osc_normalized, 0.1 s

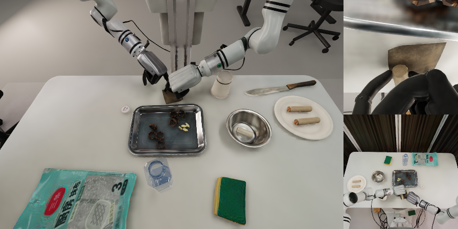R 294 -105 18, -12 -1 -99, 33 94 -5, 83, tips -42 75 135, -52 144 140, -39 71 78, -49 76 61, -64 78 50. L 324 -8 18, -45 -24 -86, 29 -95 11, 21, tips 19 95 118, 42 116 141, 33 73 79, 47 77 69, 61 81 58. Camera 719 7 469, -53 -6 -84, -5 100 -4

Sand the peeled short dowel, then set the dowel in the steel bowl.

[0.001, -0.001, -0.011, 0.000, 0.000, 0.000, -0.76, 0.000, 0.000, 0.000, 0.000, 0.000, 0.000, 0.000, 0.000, 0.000, 0.000, 0.000, 0.000, 0.000, 0.000, 0.000, -0.007, -0.001, -0.011, 0.000, 0.000, 0.000, 1.00, 0.000, 0.000, 0.000, 0.000, 0.000, 0.000, 0.000, 0.000, 0.000, 0.000, 0.000, 0.000, 0.000, 0.000, 0.000]
